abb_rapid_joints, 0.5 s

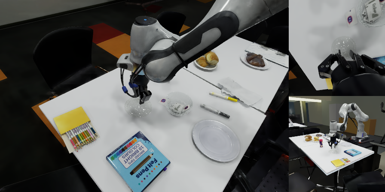R joints 3 49 18 -93 -21 140 -54, 654 208 58, 1 -2 -100, -99 11 -1, 44. Camera 250 526 597, 53 -46 -71, -59 -80 7
MoveAbsJ [2.6,48.8,17.6,-92.6,-21.3,139.6,-54.4], vmax, fine, tool0;
g_MoveTo 43.6;

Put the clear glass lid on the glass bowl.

MoveAbsJ [2.4,49.8,17.9,-91.3,-20.5,139.0,-54.8], vmax, fine, tool0;
g_MoveTo 44.4;
